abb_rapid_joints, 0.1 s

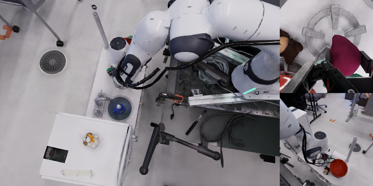R joints 4 75 -3 -90 25 169 19, 603 -7 80, 7 4 -100, 65 76 7, 54. Camera 396 396 1221, 6 -26 -96, -98 -21 0
MoveAbsJ [4.5,74.7,-3.3,-90.4,25.4,168.9,19.3], vmax, fine, tool0;
g_MoveTo 53.7;

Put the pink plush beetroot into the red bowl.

MoveAbsJ [3.5,62.6,-5.1,-102.7,23.7,167.7,14.4], vmax, fine, tool0;
g_MoveTo 13.6;
